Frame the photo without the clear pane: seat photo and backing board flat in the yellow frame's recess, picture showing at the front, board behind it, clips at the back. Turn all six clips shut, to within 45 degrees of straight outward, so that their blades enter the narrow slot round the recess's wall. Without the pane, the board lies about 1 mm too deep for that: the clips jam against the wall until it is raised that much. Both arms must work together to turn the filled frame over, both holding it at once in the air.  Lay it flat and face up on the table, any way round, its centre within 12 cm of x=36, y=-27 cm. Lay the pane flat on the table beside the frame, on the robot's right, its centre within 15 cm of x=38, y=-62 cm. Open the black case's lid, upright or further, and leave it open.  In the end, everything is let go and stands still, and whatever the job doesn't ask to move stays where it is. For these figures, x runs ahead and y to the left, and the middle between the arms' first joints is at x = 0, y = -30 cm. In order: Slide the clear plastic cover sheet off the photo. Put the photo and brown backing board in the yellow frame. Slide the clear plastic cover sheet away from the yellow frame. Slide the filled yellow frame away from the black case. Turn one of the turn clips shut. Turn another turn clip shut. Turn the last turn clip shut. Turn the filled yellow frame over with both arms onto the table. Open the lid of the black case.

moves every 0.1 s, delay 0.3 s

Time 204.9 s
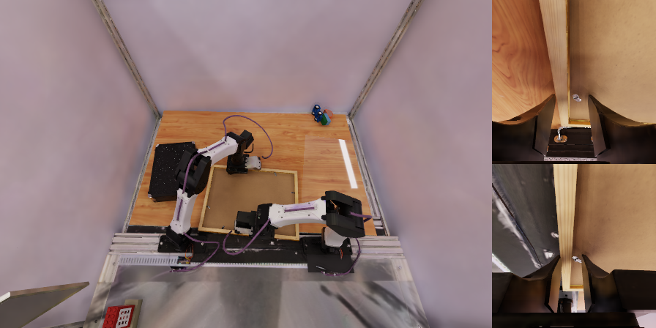C560 R519734300500600504506496600028 L474738380501600498486498401046

R507501498495503498490 L500503500
R507500498496503498490 L500503501
R507500498497502497490 L500503501
R507500498498502497490 L500503501
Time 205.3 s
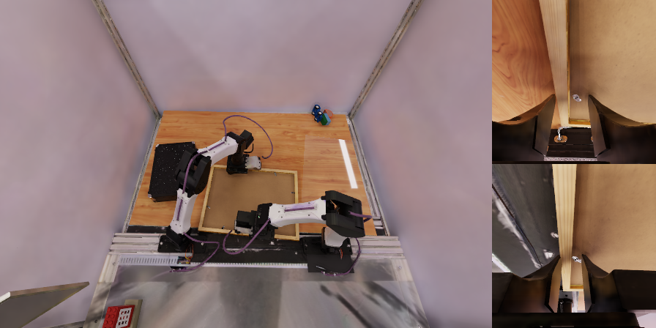C560 R519734300500600502507498600028 L474738380501600498486498401046

R507500498498502497490 L500503501
R507500498499502497490 L500503501
R507500498499502497490 L500503501
R506500499500502498489 L500503500
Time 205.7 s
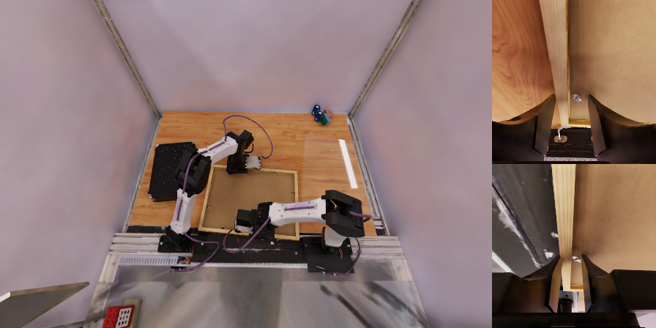C560 R519735300499600501507499600028 L474738380501600498486498401046

R505500499500501498489 L500503501
R505500499500501498489 L499503501
R505500499 L499503501
R505500499 L499503501
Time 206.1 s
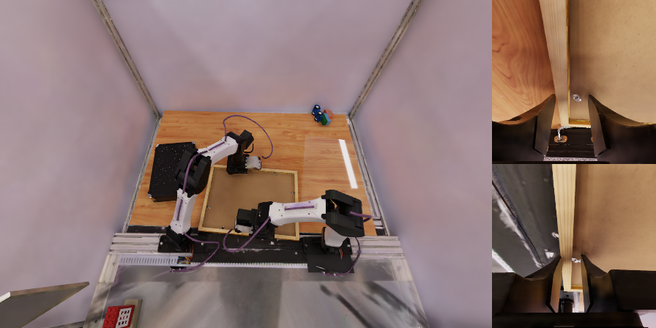C560 R519735299499600500508501600026 L474738380501600498486498401046

R505500499 L500503501
R505500499 L500503501
R505500499 L499503501
R505500499 L499503500
R505500499 L499503500
R505500499 L499503500
R503500501497501498514 L500501502504500500496
R502499502494501499506 L501499503508500500500
R502503502492501499505 L500499503507500500500
R500505501492499500500 L500499504506500501500
R500509499494496499500 L499499504505499501490
R500512499496496499500 L500499504505500501490
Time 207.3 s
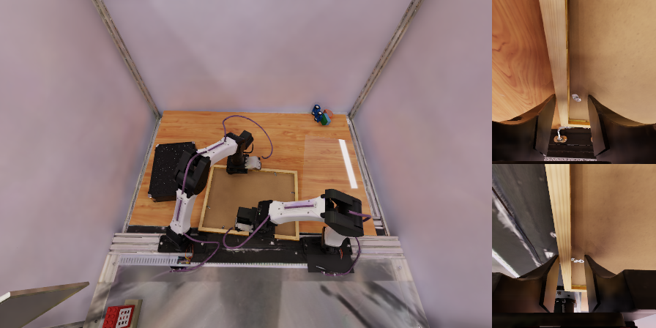C560 R519735300499600497511503599034 L474738380502600500486501401045

R500512499498495498500 L500499505505500500492
R500512499499495499500 L500500505504500500483
R501512499498495499500 L499501506504500500483
R501512499499495499500 L498501505501500501485
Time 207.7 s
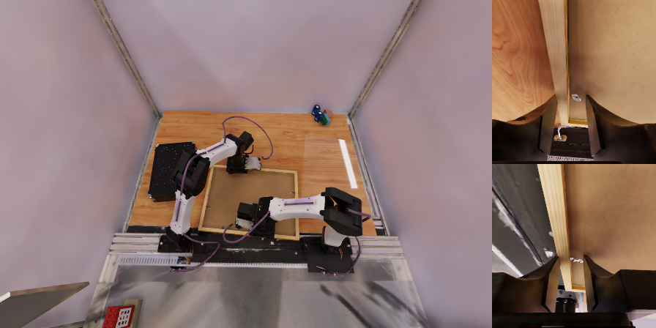C560 R519735300499600492513508599033 L474737380502600503486503401039

R502512499499496498500 L497501502497500501489
R502512499499496498500 L498500502494500501490
R502512499499496498500 L498500502491500502490
R502512499499496498500 L497499502489500501490
